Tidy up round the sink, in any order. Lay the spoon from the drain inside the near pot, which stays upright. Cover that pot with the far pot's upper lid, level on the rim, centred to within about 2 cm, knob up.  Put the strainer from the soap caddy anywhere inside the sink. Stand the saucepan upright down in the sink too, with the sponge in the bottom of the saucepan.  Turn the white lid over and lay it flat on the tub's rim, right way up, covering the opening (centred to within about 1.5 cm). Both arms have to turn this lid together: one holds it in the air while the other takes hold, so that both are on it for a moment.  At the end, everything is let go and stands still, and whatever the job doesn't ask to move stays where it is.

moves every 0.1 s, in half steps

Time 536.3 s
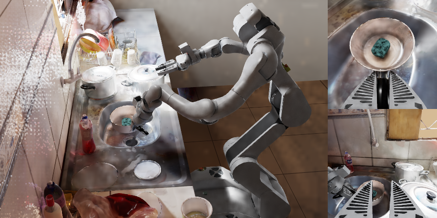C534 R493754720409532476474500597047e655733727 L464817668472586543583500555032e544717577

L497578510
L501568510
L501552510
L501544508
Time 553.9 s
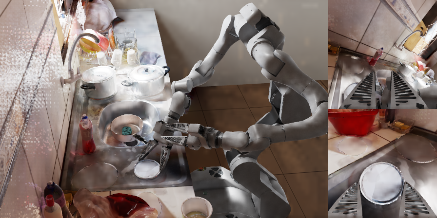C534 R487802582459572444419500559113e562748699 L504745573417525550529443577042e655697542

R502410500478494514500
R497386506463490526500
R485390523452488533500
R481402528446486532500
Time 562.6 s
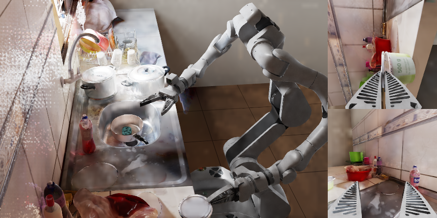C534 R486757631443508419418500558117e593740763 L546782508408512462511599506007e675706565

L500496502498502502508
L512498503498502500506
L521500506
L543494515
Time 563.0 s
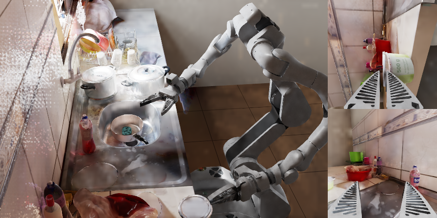C534 R486757631443508419418500558117e593740763 L548782509408512463511599505014e676704565

L558484519
L578460527500500500530
L589440532500500500530
L578450527500498498532
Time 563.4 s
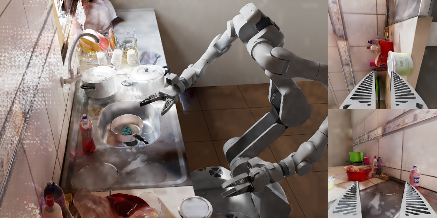C534 R486757631443508418418500558117e593740763 L562773515408511463510599505046e683694570

L558464519500498498518
L529480509500500498509
L512494501
hold
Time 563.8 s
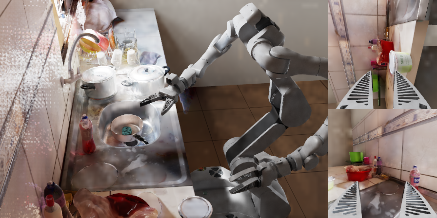C534 R486757631443508418418500558117e593740763 L568770517408512463511599505059e685687573

hold
hold
hold
hold
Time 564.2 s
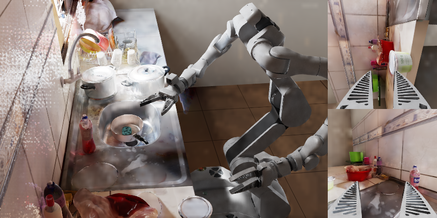C534 R486757631443508418418500558117e593740763 L568770516408512463511599505059e685687573

hold
hold
hold
hold
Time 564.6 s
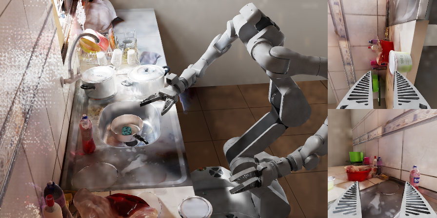C534 R486757631443508418418500558117e593740763 L568770516408512463511599505059e686687573

hold
hold
hold
hold
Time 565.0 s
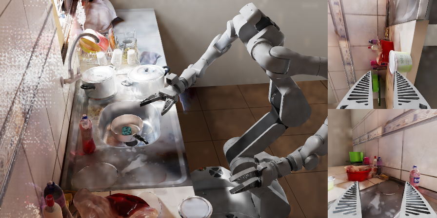C534 R486757631443508418418500558117e593740763 L568770516408512463511599505059e686687573

done
